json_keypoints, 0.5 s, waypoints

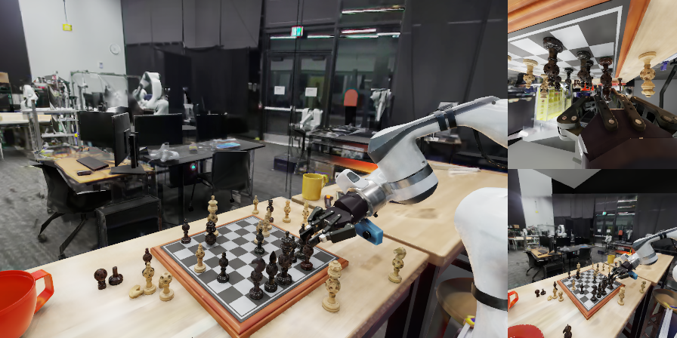R 377 -37 99, 24 87 -44, -96 26 0, 26. Camera 28 472 418, 72 -65 -25, -66 -75 5
{"arm": {"points": [348.3, -140.9, 151.6, 399.0, -43.0, 98.8, 354.3, -30.8, 98.9]}}

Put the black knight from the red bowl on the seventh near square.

{"arm": {"points": [348.2, -140.3, 190.4, 398.7, -42.6, 137.3, 354.6, -30.4, 137.4]}}
